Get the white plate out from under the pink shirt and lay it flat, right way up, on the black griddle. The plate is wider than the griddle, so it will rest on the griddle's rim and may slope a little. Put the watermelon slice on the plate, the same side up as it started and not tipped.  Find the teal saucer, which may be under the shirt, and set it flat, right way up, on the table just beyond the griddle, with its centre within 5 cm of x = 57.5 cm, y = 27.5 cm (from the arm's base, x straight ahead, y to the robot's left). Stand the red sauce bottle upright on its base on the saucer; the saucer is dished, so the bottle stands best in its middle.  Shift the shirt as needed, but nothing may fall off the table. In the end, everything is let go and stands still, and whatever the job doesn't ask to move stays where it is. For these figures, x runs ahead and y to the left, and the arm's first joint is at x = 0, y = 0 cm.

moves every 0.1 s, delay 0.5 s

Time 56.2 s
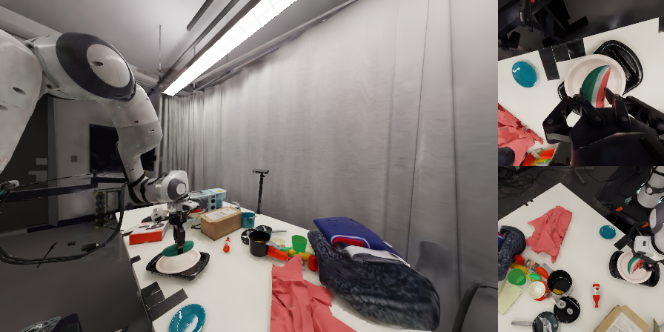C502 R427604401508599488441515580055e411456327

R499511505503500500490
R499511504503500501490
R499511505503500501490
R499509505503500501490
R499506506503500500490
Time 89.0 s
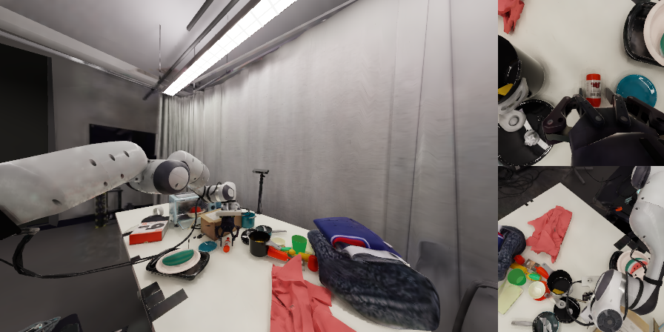C502 R475619439503591460400500493058e428515363

R499499497
R499499497
R499499497
R499499497
R499499497
R499499497
R499499498
R499499498
R499499499
hold
R499499499500500500460
R499499499500500500460
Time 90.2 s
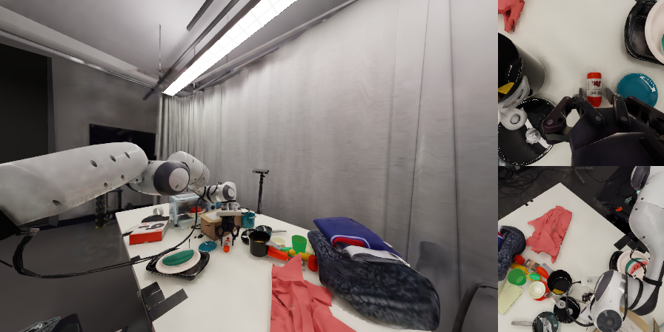C502 R475619439503591460400500493058e428515364

R499499500500500500460
R499499500500500500460
R500498500500500500464
R500498500500500500468
R500498500500500500468
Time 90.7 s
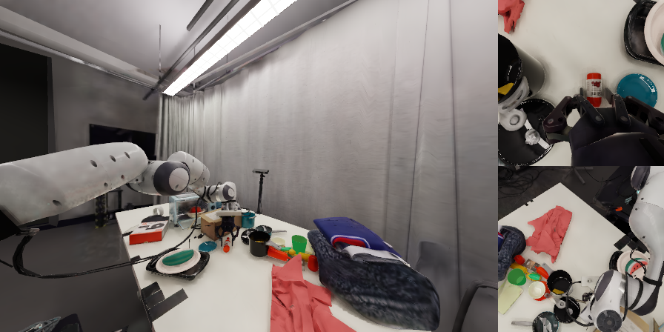C502 R474619439503591459400500493045e428515364

R500499500500500500468
hold
hold
hold
hold
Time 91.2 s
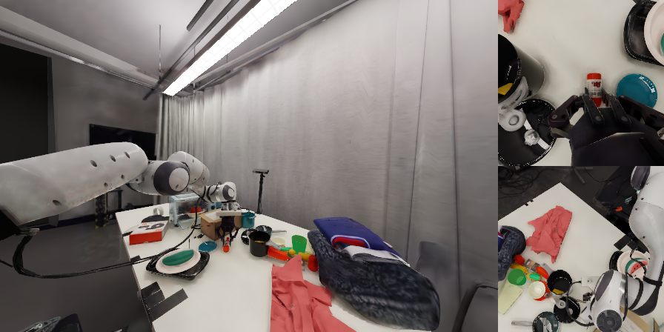C502 R474618439503591459400500493032e428513363

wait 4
R500494500
R500488500
R498474499503499502490
R497462498506497504490
R492460495515492509490
R489462494523488514490
R485468488528486518490
R481472480530485520490
R477480475529485520490
R475487475530485519490
R476490483531485518490
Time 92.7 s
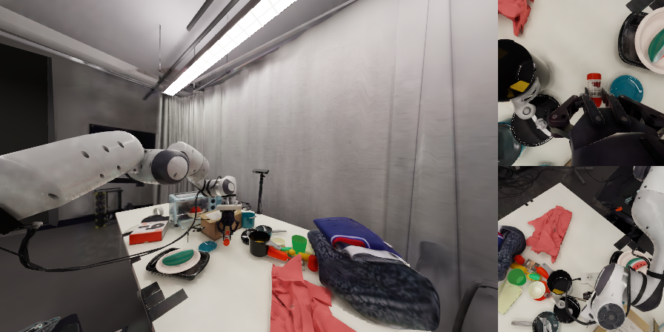C502 R474608442501595469401497487032e430501358

R479491489532486517490
R482494495532486516490
R485497499533487516490
R486501504533487516490
R488505507533488516490
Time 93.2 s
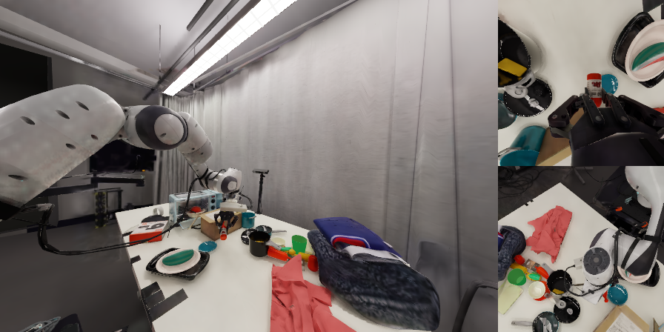C502 R465599437475597506410480461032e437478340

R489510512534489516490
R490514517534489517490
R490516520535490518490
R490516521535490519490
R493518522532492518490
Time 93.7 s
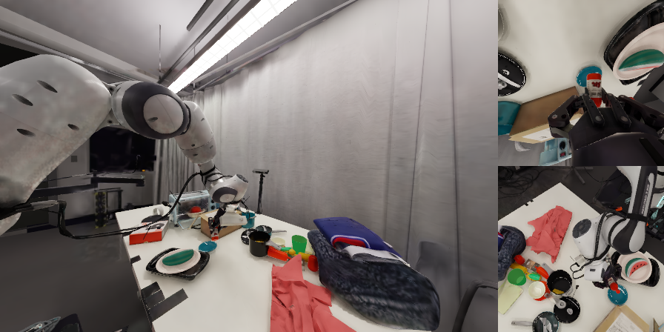C502 R454597434450581532426479436032e448476327

R498520523529494517490
R506519522521498513490
R511518521514501509490
R515514519509503505490
R516509516506504503490
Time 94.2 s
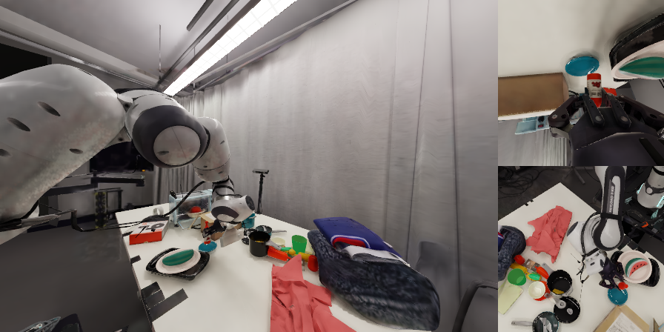C502 R445602435431557543442491419032e460487321

R516506513505503502490
R515505511504503501490
R515505510504503501490
R515506509503503501490
R515506508503503501490
